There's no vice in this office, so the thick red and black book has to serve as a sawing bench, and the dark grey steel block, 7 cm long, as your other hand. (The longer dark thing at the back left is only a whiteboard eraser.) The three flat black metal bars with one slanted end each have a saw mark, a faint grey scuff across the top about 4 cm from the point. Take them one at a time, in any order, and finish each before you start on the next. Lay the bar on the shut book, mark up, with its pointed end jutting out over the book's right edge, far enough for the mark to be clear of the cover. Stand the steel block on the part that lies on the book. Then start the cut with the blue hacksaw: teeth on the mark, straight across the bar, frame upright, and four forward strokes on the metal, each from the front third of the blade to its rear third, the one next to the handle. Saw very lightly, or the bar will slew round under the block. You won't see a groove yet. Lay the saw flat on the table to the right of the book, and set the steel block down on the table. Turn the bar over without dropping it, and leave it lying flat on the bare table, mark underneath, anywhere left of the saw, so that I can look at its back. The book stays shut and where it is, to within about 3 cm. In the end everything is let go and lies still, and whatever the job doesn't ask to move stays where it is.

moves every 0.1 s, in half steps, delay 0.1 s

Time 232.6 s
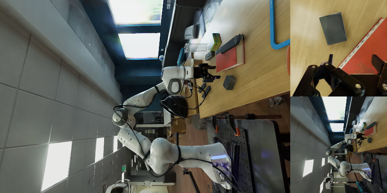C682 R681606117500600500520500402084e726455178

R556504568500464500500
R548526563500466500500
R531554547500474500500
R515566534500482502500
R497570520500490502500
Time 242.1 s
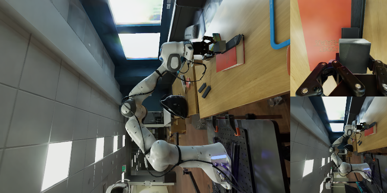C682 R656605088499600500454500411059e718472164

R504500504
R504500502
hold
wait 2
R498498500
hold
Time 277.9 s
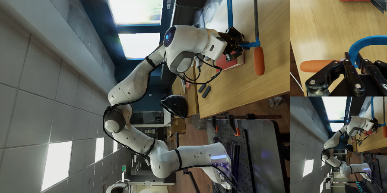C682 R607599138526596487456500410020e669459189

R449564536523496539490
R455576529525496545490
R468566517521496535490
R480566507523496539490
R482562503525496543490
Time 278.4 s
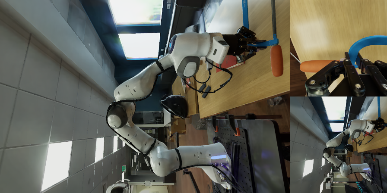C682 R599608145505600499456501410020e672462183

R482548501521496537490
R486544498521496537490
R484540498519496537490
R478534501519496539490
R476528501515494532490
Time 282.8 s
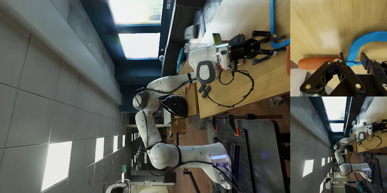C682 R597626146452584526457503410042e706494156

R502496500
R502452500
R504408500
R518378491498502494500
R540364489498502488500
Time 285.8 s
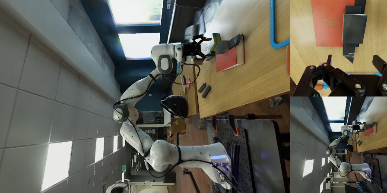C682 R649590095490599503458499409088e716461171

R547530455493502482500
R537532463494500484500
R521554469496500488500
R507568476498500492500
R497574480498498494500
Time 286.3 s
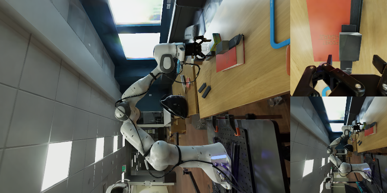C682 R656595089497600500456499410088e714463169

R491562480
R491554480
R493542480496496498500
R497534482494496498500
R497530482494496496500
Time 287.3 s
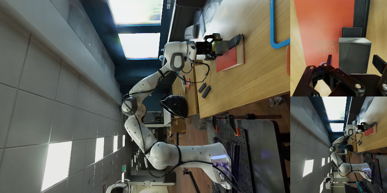C682 R656610088498600501456500410088e712473163

R504498500496496496500
R504498500496496496500
R504498500496496496500
R504498500496498496500
R504498500496498496500
R504498500496498496500
R504496500
R504494502
R504492502
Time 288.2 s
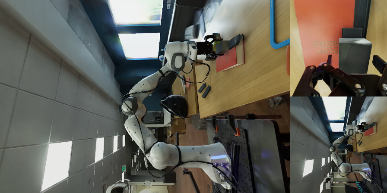C682 R656611088499600500457500410088e711473163

R504492502
R504492502
R504496500
hold
hold
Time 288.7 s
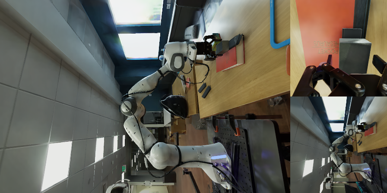C682 R657609088500600499457499410088e711471164

hold
hold
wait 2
R498502500500500502460
R498502500500500502460
R498502500500500502460
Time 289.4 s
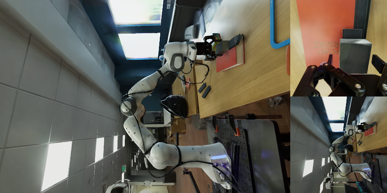C682 R657609088500600499457499410080e711471164

R498502500500500502460
R498502500500500502460
R500502502500500500460
R500502502500500500460
R500502502500500500460
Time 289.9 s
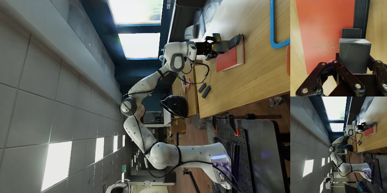C682 R656609088499600499457499410059e711471164

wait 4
R502462504500498500490
R506420508500496500490
R523404527500486500490
R541388545500478500490
R558394556500470498490
R568408566498466498490
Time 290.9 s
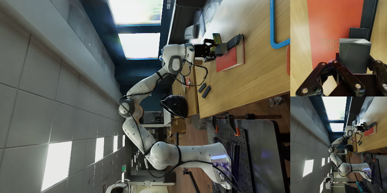C682 R660605094498600501464501407059e713466168

R570426568496464496490
R568438572496462498490
R568444570496462496490
R566446566494462496490
R568444562494462496490
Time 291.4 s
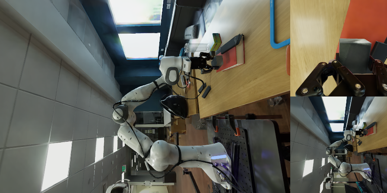C682 R671603107498600503483503401059e717456175

R568444560492462496490
R570444558492462496490
R570452556492460494490
R570462554492458494490
R557466540492464494490
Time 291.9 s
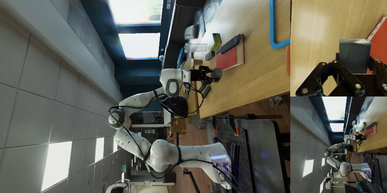C682 R683604122498600504507504400059e718449182

R543490527492464496490
R532508513492464496490
R520514499492468496490
R508520486492476496490
R495522474492482496490
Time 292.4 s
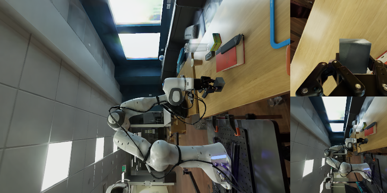C682 R692609132499600504529504404059e718448183

R491520466492486496490
R491514460492488496490
R493508456492490496490
R495500454490492496490
R495496454490494496490
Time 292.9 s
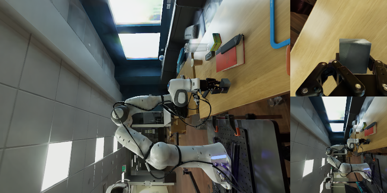C682 R692617134499600504538504408059e715453178

R495494456492496496490
R495492458492496496490
R495492458492496498490
R495488458492496498490
R495482460492498498490
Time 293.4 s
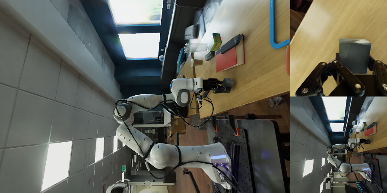C682 R692621133499600504541504409059e713456175

R495478460492500498490
R495474460492500496490
R495472460492500496490
R495472460492500496490
R495472464492502496490
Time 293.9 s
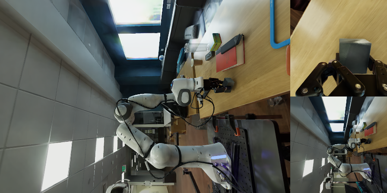C682 R691622132499600503542503409059e713457174

R499476476494502498490
R504480492
R506488502
R508494510
R506500514
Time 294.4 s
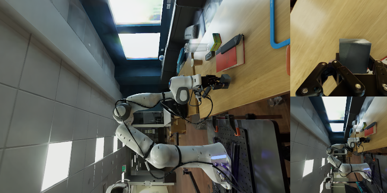C682 R691619126500600499541499409059e711456175

R504502514
R502502508
hold
hold
R502498496
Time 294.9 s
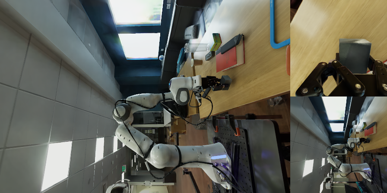C682 R691619128500600500542500409059e711455176

hold
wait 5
R496502500
R496502500
hold
hold
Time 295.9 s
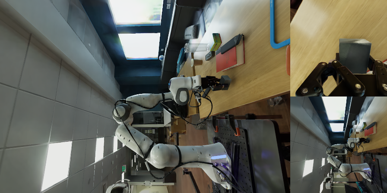C682 R691619128500600500542500409059e712455176

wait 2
R500512498
R500524498
R500534498
R500544496
R498552494
R496554492
R492544490498498500529
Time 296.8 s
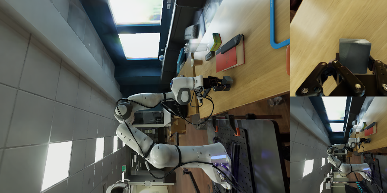C682 R692622129501600502541501409059e711457174

R490532490496498500529
R492522490496498500529
R494520496498498500522
R498526508500496500512
R498530516
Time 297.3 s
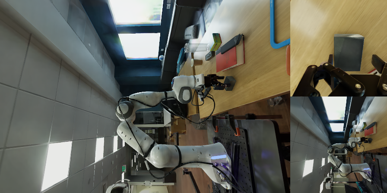C682 R691623126500600499540499408086e710460172

R498530516
R494528516
R496522512
R498512504
R502504498
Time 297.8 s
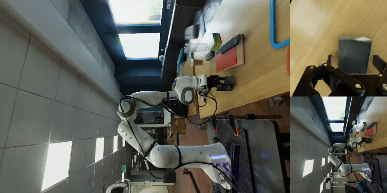C682 R691627128501600500542500409088e708462170

R502496494
R502494492
R500450494
R500404496
R498378496504492498500
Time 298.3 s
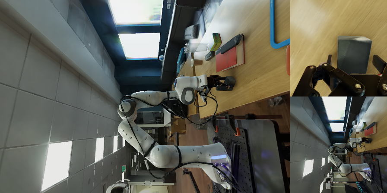C682 R690625126499600499542499409088e709460172

R504366502510488494500
R506386502516478492500
R504414502520472489500
R496446498522464487500
R490468490524458487500
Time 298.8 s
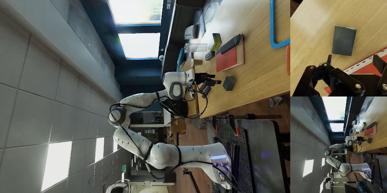C682 R689608123503600504554502416088e711450181

R483480482526452487500
R477486477526450487500
R473490473526450487500
R473494469528450487500
R475496469528450489500
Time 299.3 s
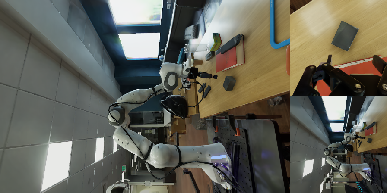C682 R687603118508598518577505436088e708451180

R477498467528450489500
R477498465528450489500
R477496465528450487500
R475496465528448489500
R473494465528448489500
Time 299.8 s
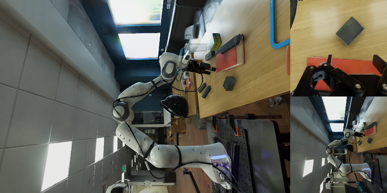C682 R684601112507594533593505465088e706457174

R473494463528450491500
R473496463528450493500
R471496461528450499500
R471498461528450503500
R471500461528450507500
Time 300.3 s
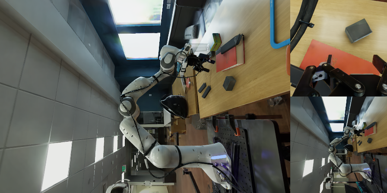C682 R680600106500588547600502497088e704467167

R471500461526450511500
R471500461526450515500
R473498459527450519500
R475496459527448521500
R475494457527448521500
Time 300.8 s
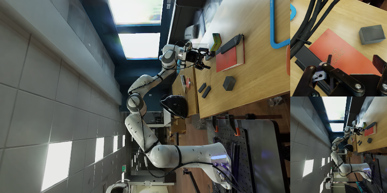C682 R675600099480581555596504529088e707478161

R473492457527448521500
R469490455525450521500
R467488455525450523500
R467486455525450523500
R469486455525448523500
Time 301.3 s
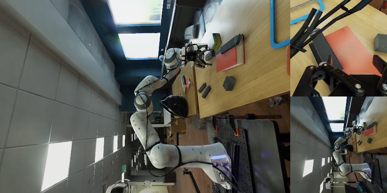C682 R671601092453570554579506562088e713489157

R471484455525448523500
R473482455523450523500
R473482455523450523500
R475498459519454521500
R477518459517458520500
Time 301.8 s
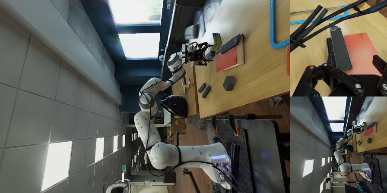C682 R667601086433559546558502582088e718496155

R483536468510472516500
R487542476504482514500
R489536480500490512500
R491526480498492510500
R493518480498494508500
